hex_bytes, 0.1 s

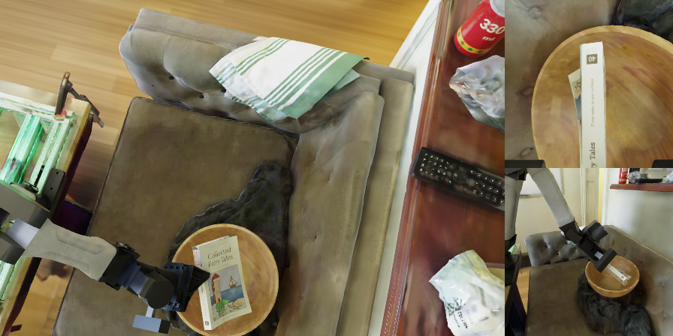R -120 1026 15, 63 75 -22, -76 65 5, 21. Camera 1023, 0 97 26, 100 0 0

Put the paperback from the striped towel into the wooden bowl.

802824807800800800FFF
